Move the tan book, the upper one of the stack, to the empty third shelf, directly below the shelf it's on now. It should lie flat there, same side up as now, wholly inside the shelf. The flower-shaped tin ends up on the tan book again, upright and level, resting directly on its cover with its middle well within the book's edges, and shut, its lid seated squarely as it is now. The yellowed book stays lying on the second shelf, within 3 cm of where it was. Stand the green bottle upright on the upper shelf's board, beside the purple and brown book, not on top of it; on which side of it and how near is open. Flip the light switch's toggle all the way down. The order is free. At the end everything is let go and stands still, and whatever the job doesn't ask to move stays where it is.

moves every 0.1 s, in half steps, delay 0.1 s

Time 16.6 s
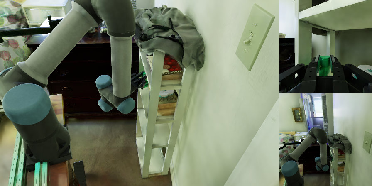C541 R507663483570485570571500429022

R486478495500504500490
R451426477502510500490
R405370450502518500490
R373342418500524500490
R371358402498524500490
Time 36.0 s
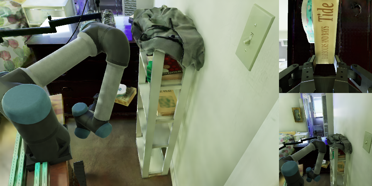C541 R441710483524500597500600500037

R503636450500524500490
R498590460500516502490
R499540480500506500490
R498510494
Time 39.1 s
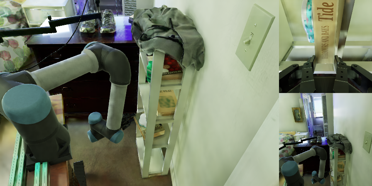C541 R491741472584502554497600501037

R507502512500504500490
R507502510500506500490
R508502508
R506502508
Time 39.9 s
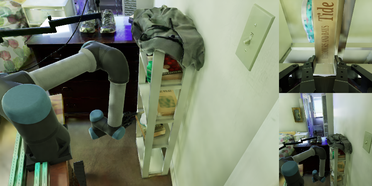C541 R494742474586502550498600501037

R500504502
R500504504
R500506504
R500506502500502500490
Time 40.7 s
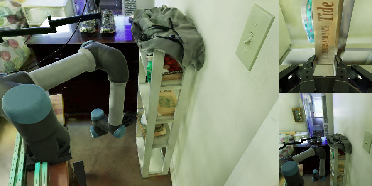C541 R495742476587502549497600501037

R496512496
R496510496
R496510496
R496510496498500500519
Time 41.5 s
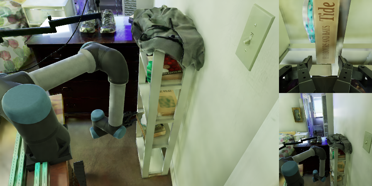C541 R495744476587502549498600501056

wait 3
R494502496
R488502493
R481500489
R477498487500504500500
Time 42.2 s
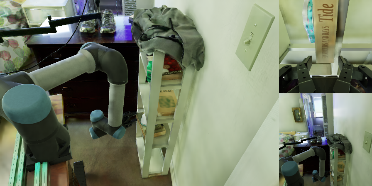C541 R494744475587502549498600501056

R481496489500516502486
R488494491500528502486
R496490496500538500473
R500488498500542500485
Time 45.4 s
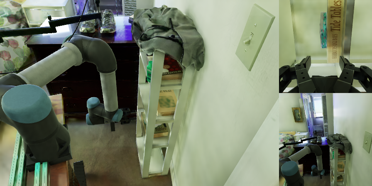C541 R493738472599503515497600501066

R502494506502500500513
R502492506
R502492506
R502492506
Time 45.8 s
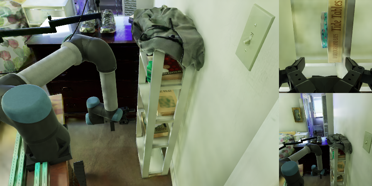C541 R493737472599503515497600501085

R502496506
R502498504
hold
hold
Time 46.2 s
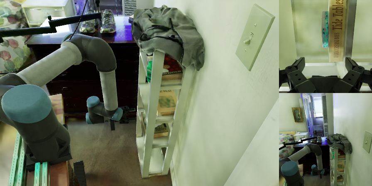C541 R493737473599503515497600502085

hold
R498500498500496500500
R493502490500482500500
R479502483500468498500
R467498476500458498500
R457494475498460498500
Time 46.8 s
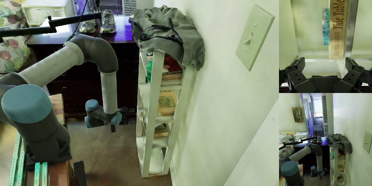C541 R491736472596502528497600502085

R465494478498470500500
R481500485498486500500
R495504490
R498506492
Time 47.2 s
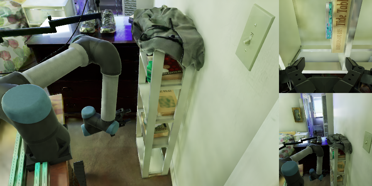C541 R486734469590501543498600502085

R498508492
R498506494
R498506494
R500504496
R500504496
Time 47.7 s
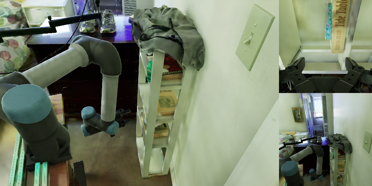C541 R486735469590501543498600501085

hold
hold
hold
hold
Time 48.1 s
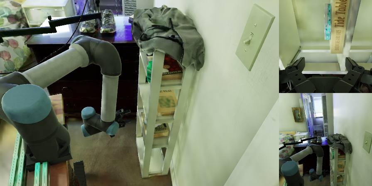C541 R486735469590502543498600501085

hold
hold
hold
hold
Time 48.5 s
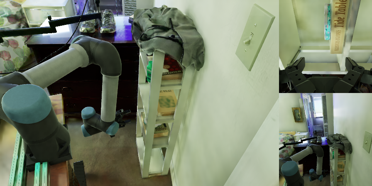C541 R486735468590502543498600501085

hold
hold
hold
hold
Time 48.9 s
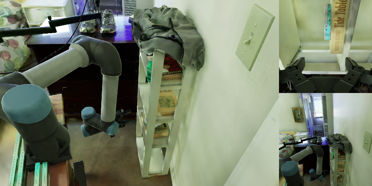C541 R486735468590502543498600501085

hold
hold
hold
hold
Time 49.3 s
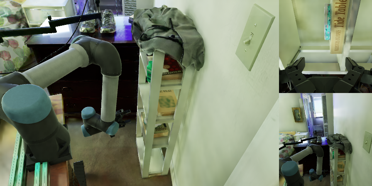C541 R486735468590502543498600501085

done
